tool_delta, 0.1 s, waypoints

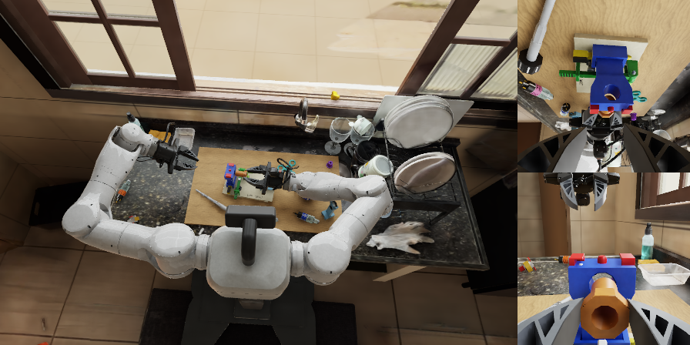R -37 1097 569, -98 0 19, 19 1 98, 32. L -240 1008 576, 79 61 -3, 5 -1 100, 37. Camera 1209, 1 88 47, 100 -1 0

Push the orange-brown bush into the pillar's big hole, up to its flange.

R501499502500500500468 L500500500500500499501
